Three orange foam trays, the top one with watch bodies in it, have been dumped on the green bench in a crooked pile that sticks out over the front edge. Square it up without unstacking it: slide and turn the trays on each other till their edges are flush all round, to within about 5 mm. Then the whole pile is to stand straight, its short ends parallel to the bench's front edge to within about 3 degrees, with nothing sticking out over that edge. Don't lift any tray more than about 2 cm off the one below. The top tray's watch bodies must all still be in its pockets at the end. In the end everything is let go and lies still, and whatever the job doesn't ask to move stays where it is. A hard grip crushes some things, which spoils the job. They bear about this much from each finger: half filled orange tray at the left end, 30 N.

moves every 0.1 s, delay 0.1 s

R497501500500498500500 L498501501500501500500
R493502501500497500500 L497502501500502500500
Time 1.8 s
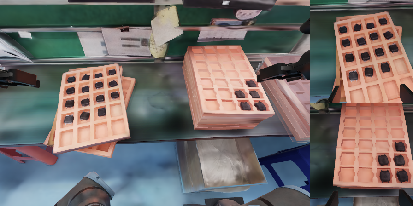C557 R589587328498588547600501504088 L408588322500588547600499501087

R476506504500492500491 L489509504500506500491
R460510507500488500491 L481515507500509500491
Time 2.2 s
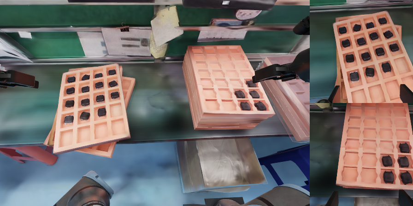C557 R583588329495588547599501510081 L405590323502588547600499496081

R408529522500473499476 L459540519499520500475
R401532525500469499478 L457544522500523501478
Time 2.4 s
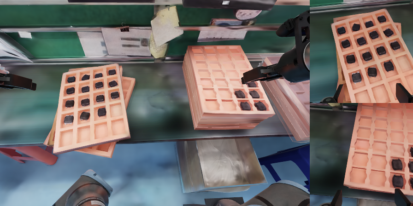C557 R573591331490588546598500520071 L400594325506588547599499489071

R398536527500465499473 L457548523500527501472
R396539529499462499475 L457550524500529501475
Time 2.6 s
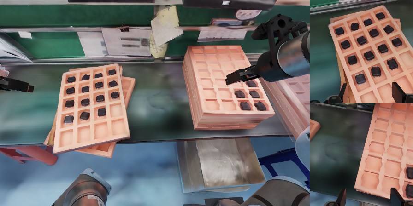C557 R564594334486588545596500529064 L396598327509588546598500481064

R397542531499460499471 L459551525500531501471
R398544532499458499474 L460552526499533500474
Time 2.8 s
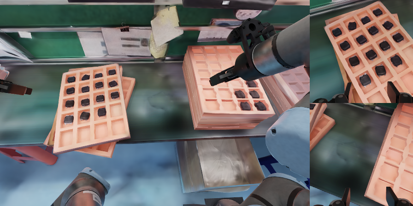C557 R549600338478589541588500547047 L390606330515589544594500467048

R400546534499456499472 L462553526499534500471
R401547536500454499475 L464553527500535501475
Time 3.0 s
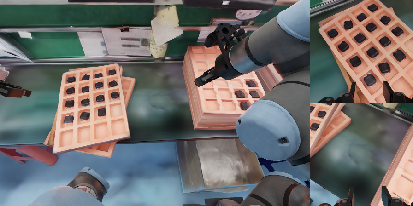C557 R537605342472589536578500562034 L385612333521589541589500454035

R403548538500454500476 L466555527500535501474
R405550539500453500479 L467556528500535501479
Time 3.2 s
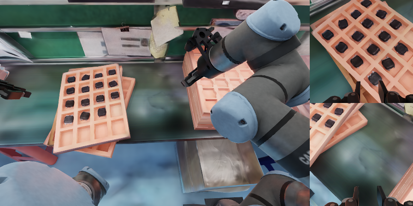C557 R525611346466589530565499576022 L381619336527589537581500442022

R407553540500454500481 L469557528500535501480
R409555541500455500484 L471558528499535501484
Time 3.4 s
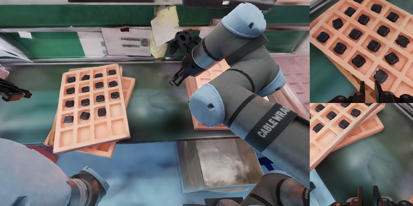C557 R514617351461589522549500587012 L377626340532589533572500430012

R411558542500457500488 L473559528499533501488
R413560543500458500490 L476560528499532501491
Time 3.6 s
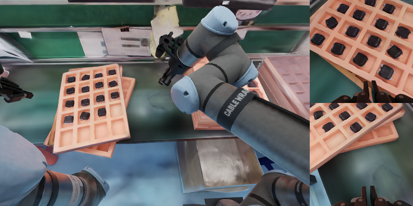C557 R506622355459589517537500593007 L374631342535589529564500423007

R416564544500461500500 L479561529500530501495
R419567545500463500500 L481562529500528500500
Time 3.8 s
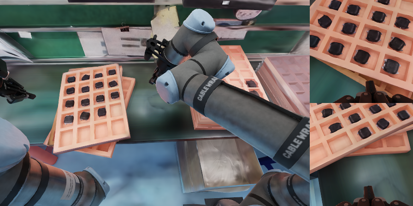C557 R493631361456590507516500599001 L371640346539590522550500413001

R425571546500468500500 L485562529500525500500
R430574545500471499500 L487562528500522500500
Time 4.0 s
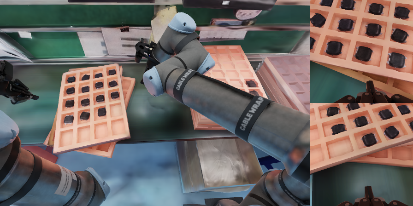C557 R483638367456590501501500600000 L369647350541590518540500408000

R441573542500477499500 L492558526500518501500
R450570538500481499500 L495554524500515501500
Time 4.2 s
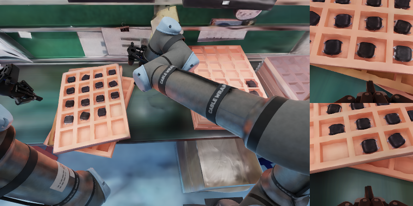C557 R475647373456590496489500599000 L367654353542590514531500405000

R463561530499487500500 L498545520500510501500
R473551524499491500500 L500536516500507500500
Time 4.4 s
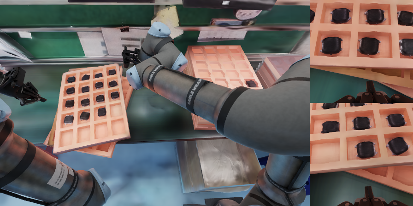C557 R470655377457590492482500598000 L367661356543590511526500403000

R483537516499495500500 L500525511500504500500
R489525511500497500500 L500517508
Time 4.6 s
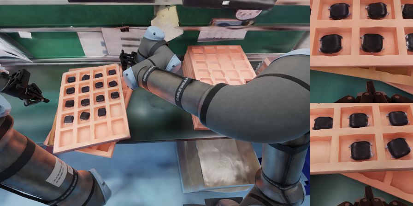C557 R467661380457590490479500598000 L367665358543590510523500403000

R494515507 L500510505
R497508504 L500506503
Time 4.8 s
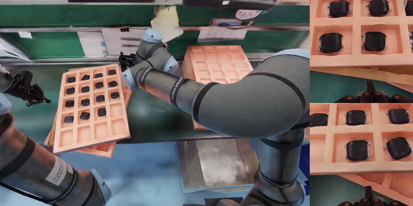C557 R466664381457590490478500598000 L367666358543590510523500403000

R498504503 L500503502
R499502502 L500501501
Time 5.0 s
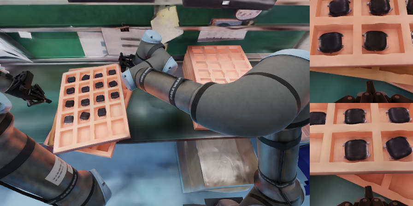C557 R466665381457590490478500597000 L367667359543590510523500403000

R499501501 L500501501
hold
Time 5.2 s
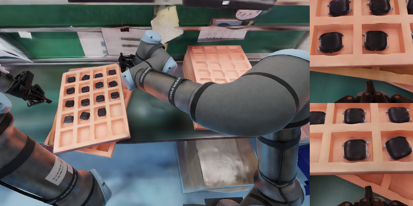C557 R465665381457590490477500597000 L367667359543590510523500403000

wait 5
R497503500 L502503501
R495506499 L505507503
R491510499 L509512504
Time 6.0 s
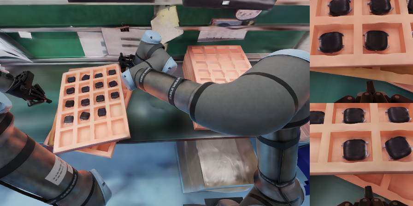C557 R465665382457590490477500597000 L367667359543590510522500403000

R487514499 L513516505
R485515498 L515517506
